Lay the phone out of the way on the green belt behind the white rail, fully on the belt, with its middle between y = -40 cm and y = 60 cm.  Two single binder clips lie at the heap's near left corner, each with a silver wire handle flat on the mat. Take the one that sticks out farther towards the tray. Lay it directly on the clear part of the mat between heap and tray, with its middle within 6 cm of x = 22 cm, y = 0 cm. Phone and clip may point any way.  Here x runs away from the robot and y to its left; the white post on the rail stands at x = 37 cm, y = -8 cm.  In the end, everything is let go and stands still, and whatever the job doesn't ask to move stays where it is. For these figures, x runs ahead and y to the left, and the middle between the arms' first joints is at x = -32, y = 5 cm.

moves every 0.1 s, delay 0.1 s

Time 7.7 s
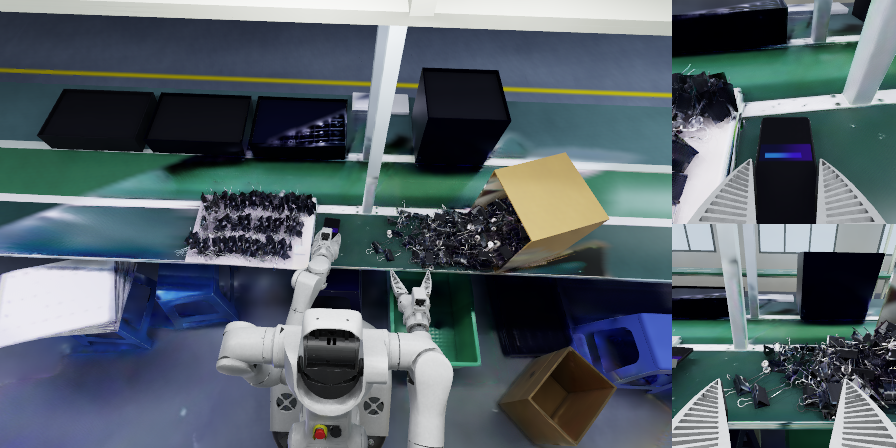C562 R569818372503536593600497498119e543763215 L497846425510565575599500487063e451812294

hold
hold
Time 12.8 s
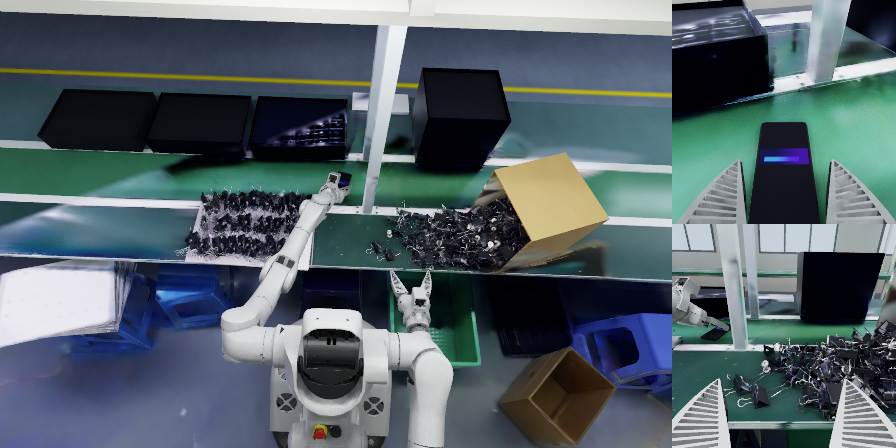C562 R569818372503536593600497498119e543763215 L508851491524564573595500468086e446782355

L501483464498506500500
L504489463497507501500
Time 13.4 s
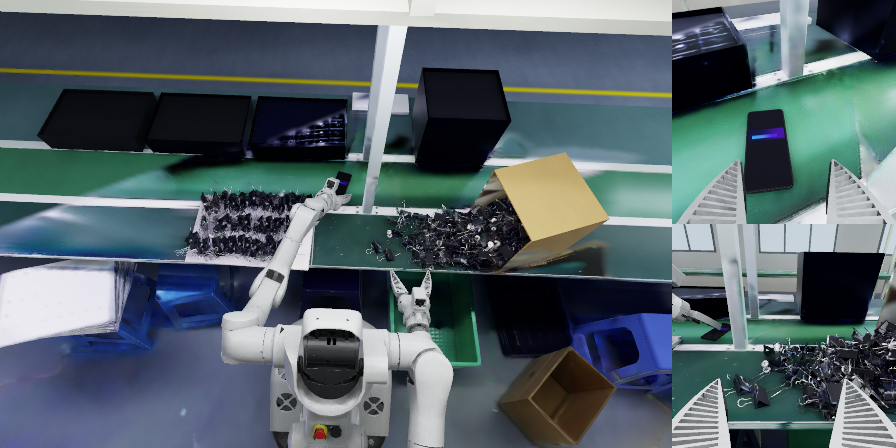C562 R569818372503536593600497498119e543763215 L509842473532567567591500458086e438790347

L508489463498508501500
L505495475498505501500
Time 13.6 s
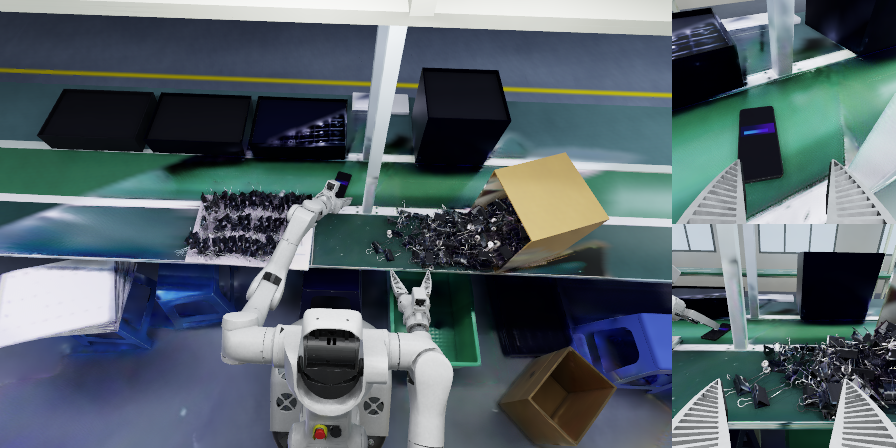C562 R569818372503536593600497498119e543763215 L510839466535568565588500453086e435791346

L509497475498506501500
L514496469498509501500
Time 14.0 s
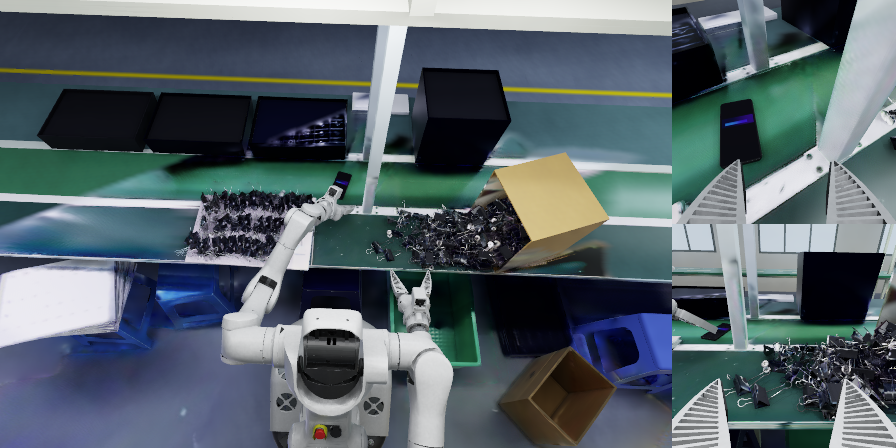C562 R569818372503536593600497498119e543763215 L515837454541570559582499443086e431792345

L515498469498511502500
L519497469498512502500
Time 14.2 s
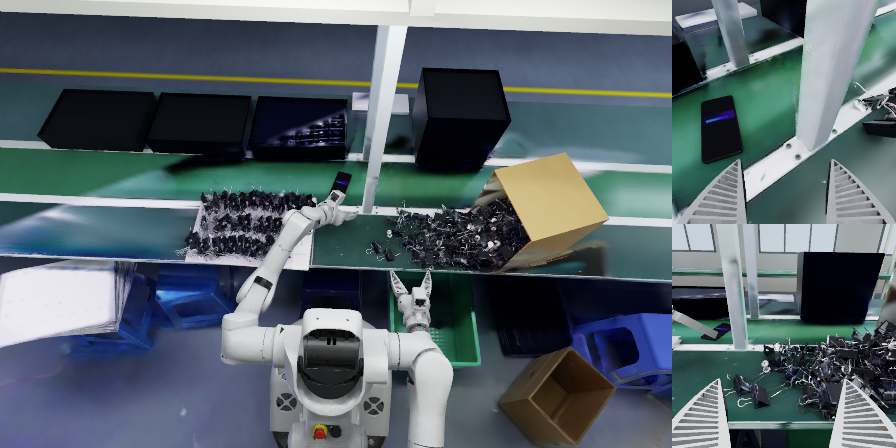C562 R569818372503536593600497498119e543763215 L519837447545571554577499437083e427790345

L509497483500507502500
L509499484500507502500
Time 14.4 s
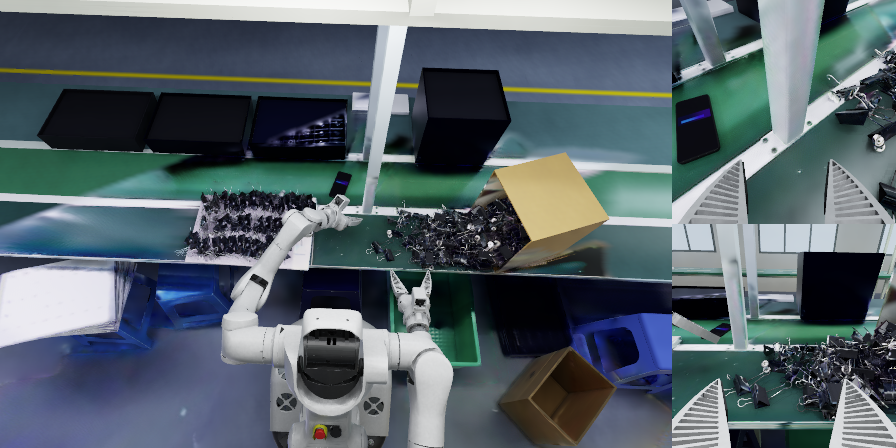C562 R569818372503536593600497498119e543763215 L521837443547572551573500432083e424788346

L518502475499510501500
L522502470498511501500
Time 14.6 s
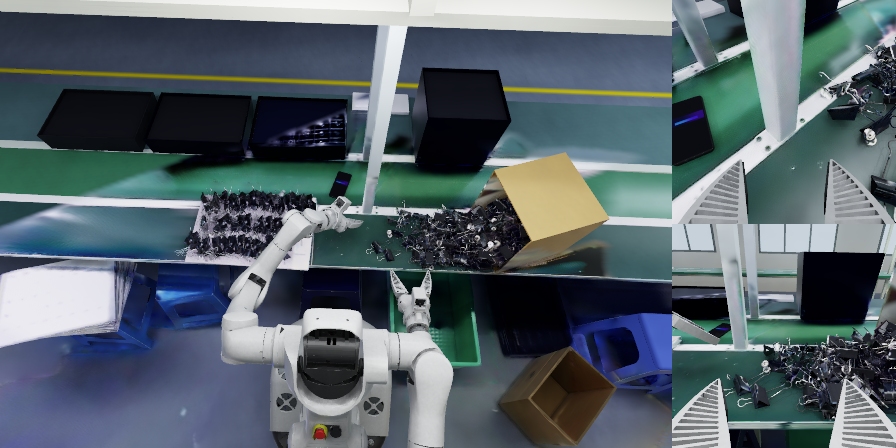C562 R569818372503536593600497498119e543763215 L524838438550573547569500427083e423787347

L514500482499507501500
L515501483500507501494
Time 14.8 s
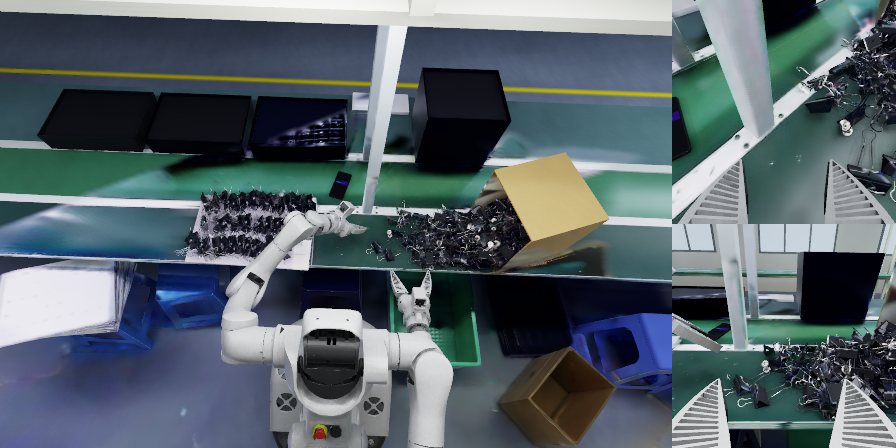C562 R569818372503536593600497498119e543763215 L527838434552574544565500424083e422785348

L520505476499509501494e494489507
L525506471499510501500e495487509
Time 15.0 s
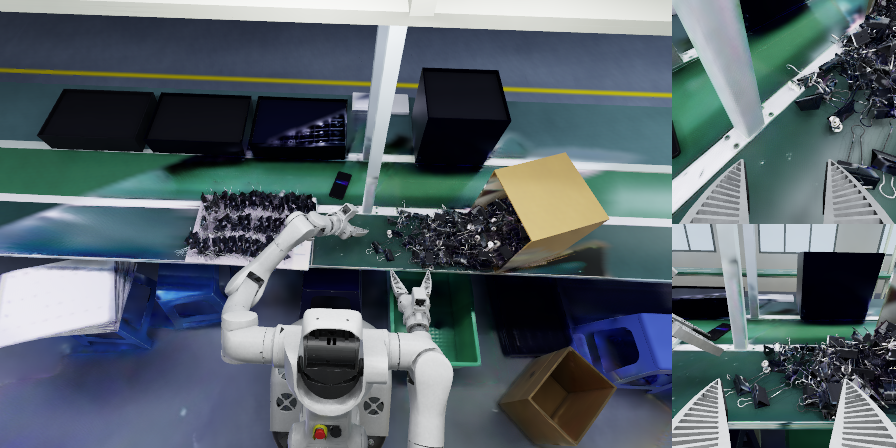C562 R569818372503536593600497498119e543763215 L532840427554575539559499420076e421784349

L513501487500505501500
L512500488500505500500
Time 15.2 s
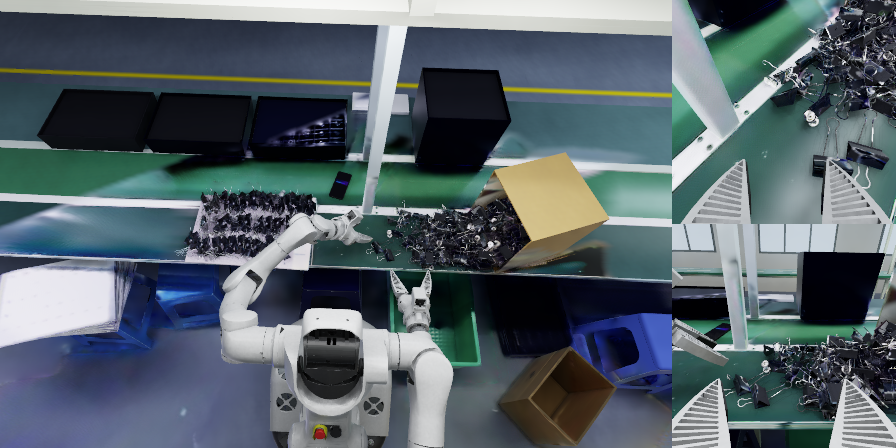C562 R569818372503536593600497498119e543763215 L534840424554575537556500417076e421782351

L515503484500506500500
L516504482499506500500
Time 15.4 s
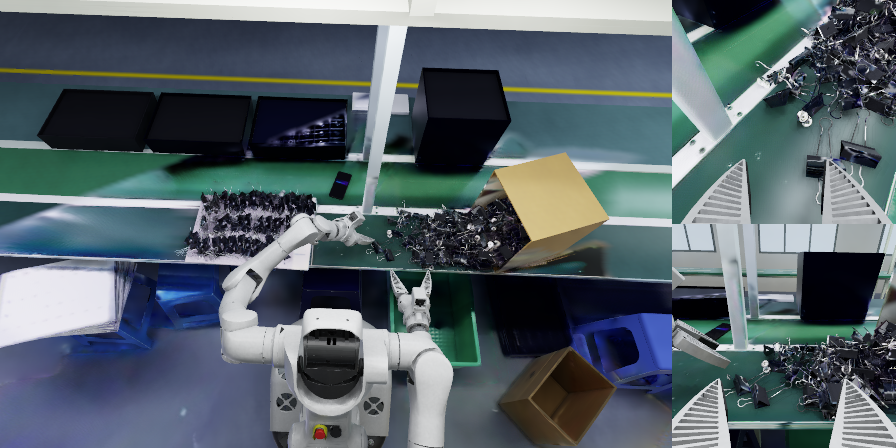C562 R569818372503536593600497498119e543763215 L537841421556576534553500415076e421781351

L512501487500504500500e497486510
L511501490500504500500e495484511
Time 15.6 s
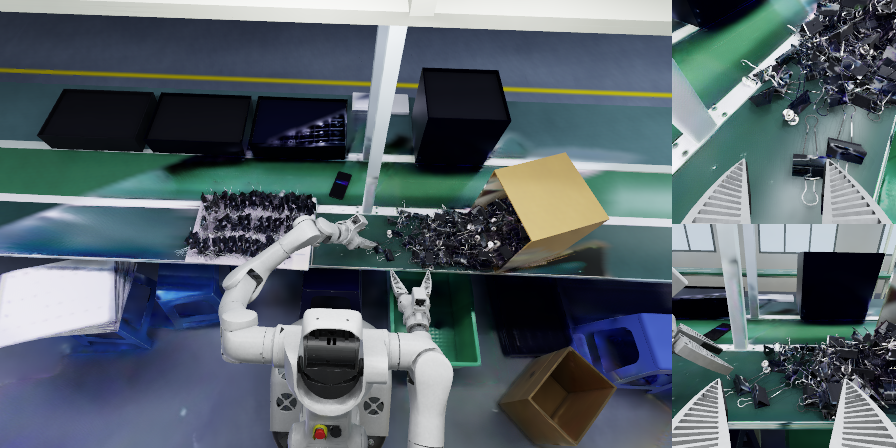C562 R569818372503536593600497498119e543763215 L540842416557576531549499413076e421779353

L503499499
L504499497500502501496
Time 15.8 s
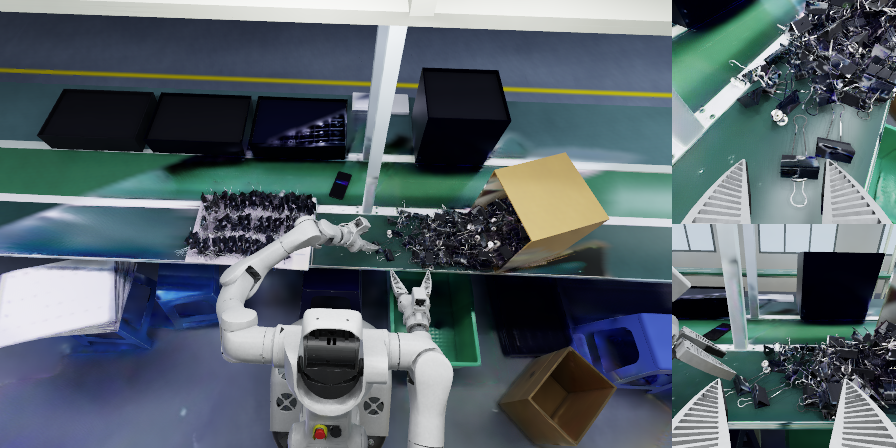C562 R569818372503536593600497498119e543763215 L541842417557576531548500412076e420777354

L506501493e499489507
L506501493499502500500e497487508
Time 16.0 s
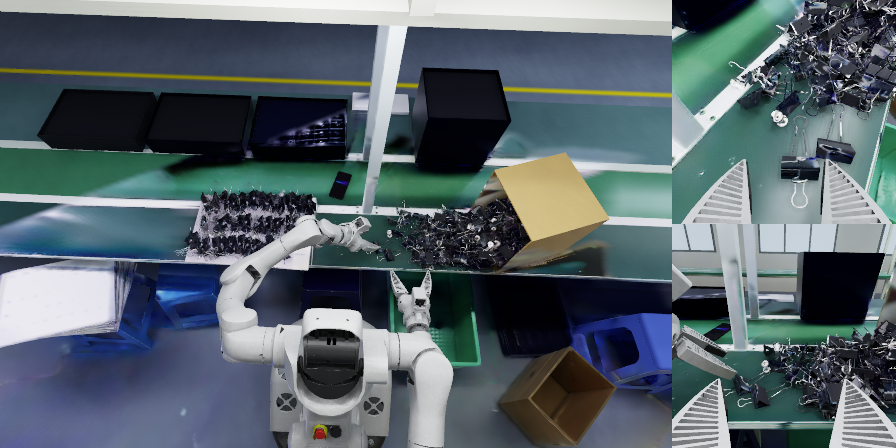C562 R569818372503536593600497498119e543763215 L542843414557577529546499411073e420776355

L502499500
L503500498500501500500
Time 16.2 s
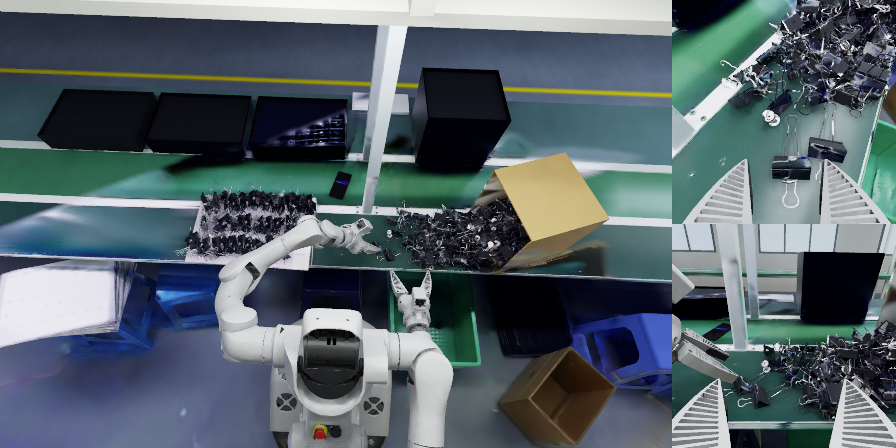C562 R569818372503536593600497498119e543763215 L542842415557577530546500411073e420774356

L505502494500502500500e498489506
L505500495e497487507
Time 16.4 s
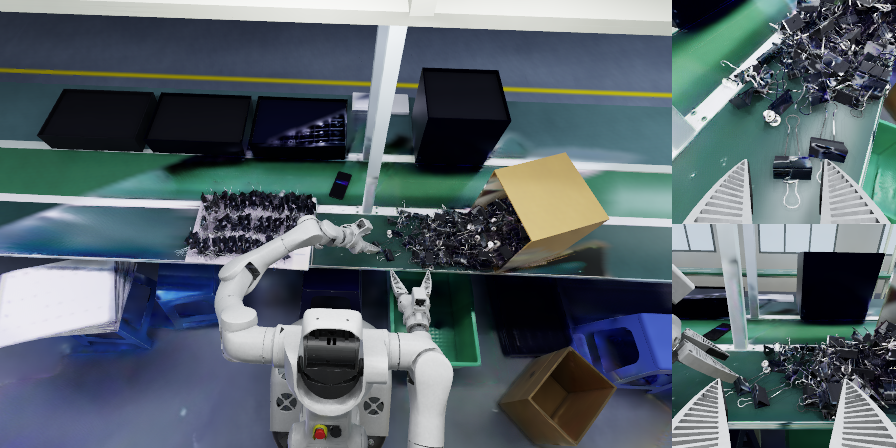C562 R569818372503536593600497498119e543763215 L544843412557577528545499410073e420773357

L499497503
L499498502
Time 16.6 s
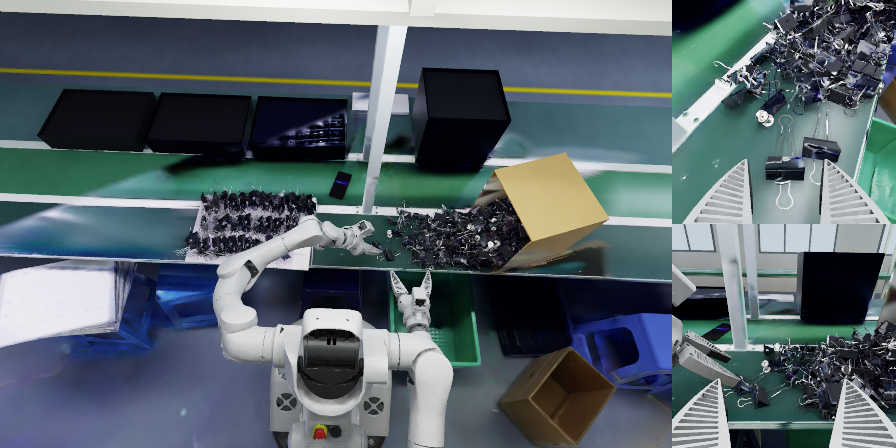C562 R569818372503536593600497498119e543763215 L543843413557577529545500411073e419771358

hold
L502500498
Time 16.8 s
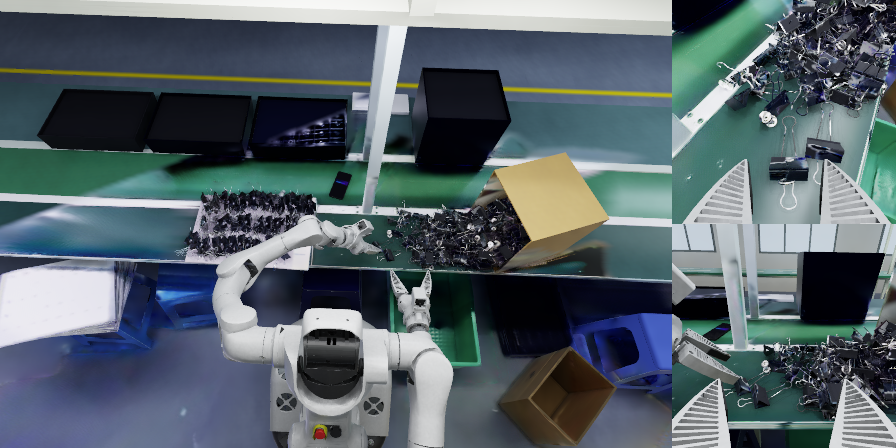C562 R569818372503536593600497498119e543763215 L543843413557577529545500411073e419771358

L502500498
L501500499
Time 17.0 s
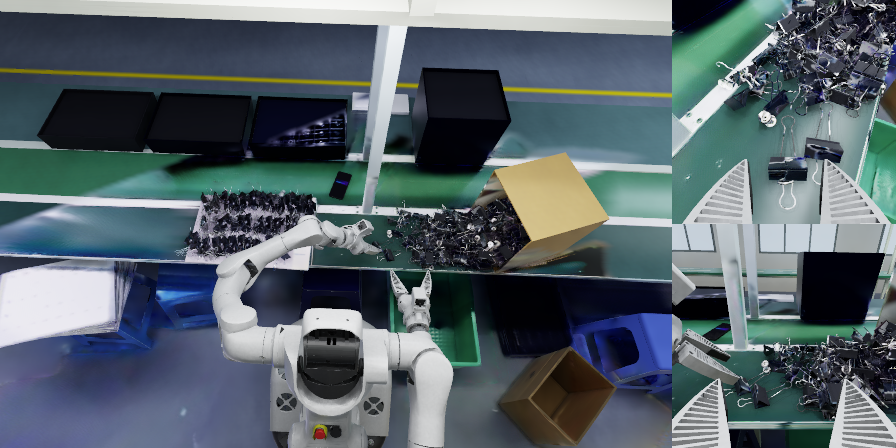C562 R569818372503536593600497498119e543763215 L543843413557577529545500411073e419771358

hold
hold
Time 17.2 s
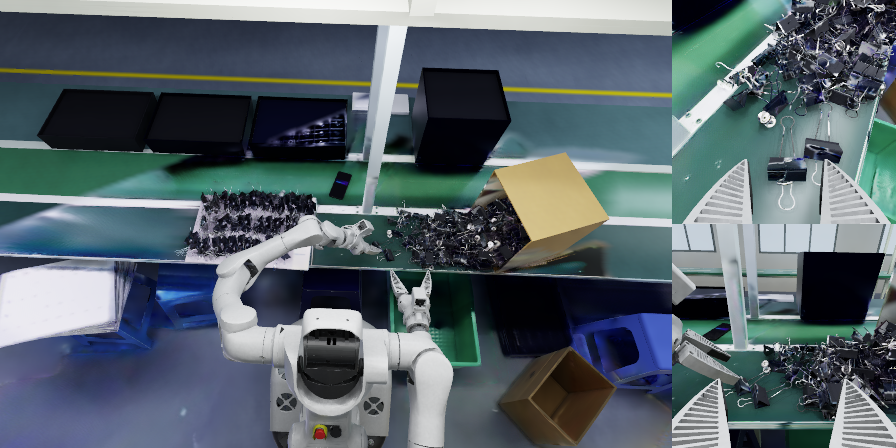C562 R569818372503536593600497498119e543763215 L544843413558577529545500411073e419771358

hold
L501502501
L502504501
L504508502
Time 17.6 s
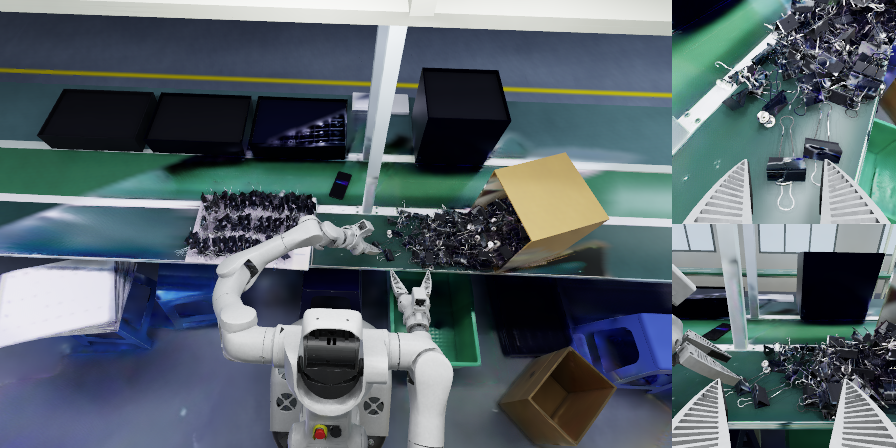C562 R569818372503536593600497498119e543763215 L544844413558577529545500411073e420771358

L505510504e503491506
L506513505500501500500e504491507
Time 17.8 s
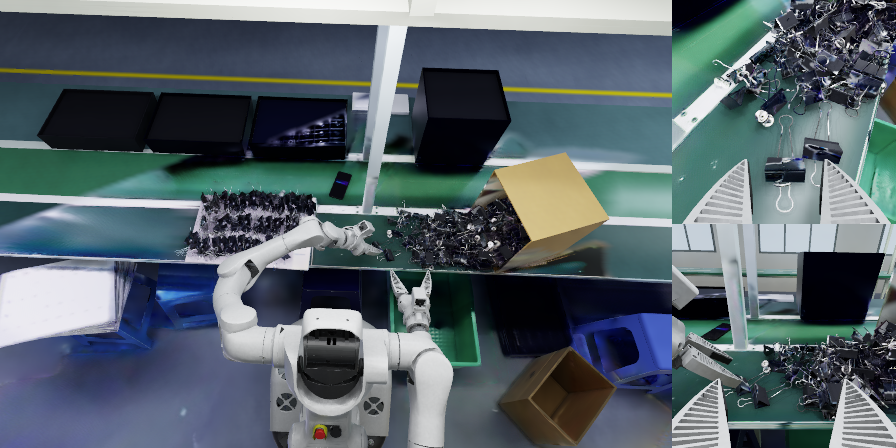C562 R569818372503536593600497498119e543763215 L545847412558577528544499410073e420770359

L505512509
L504513507
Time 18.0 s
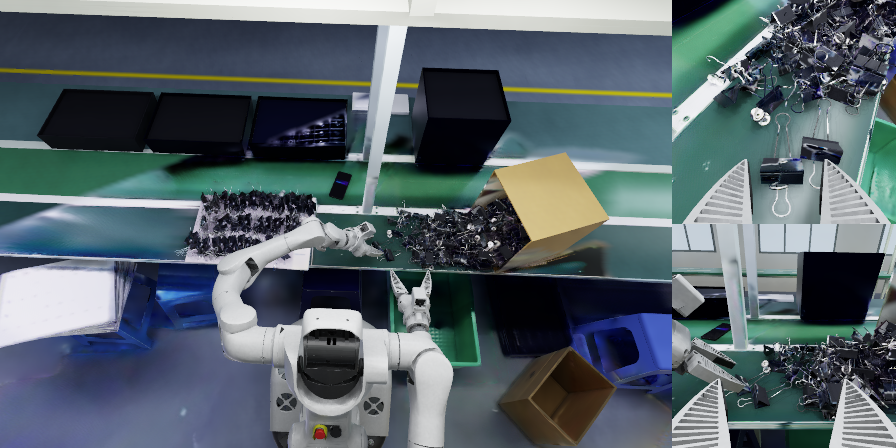C562 R569818372503536593600497498119e543763215 L546849414558577528544499410073e421769360

L505513503
L503511502
